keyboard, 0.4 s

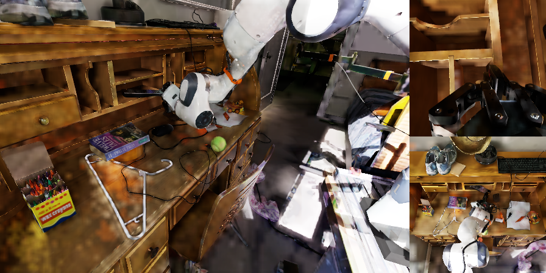R -172 277 885, -56 0 83, -6 100 -4, 19. Camera 445, 3 48 88, 100 -7 0

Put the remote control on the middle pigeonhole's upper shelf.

> d1 r3 s1 x18
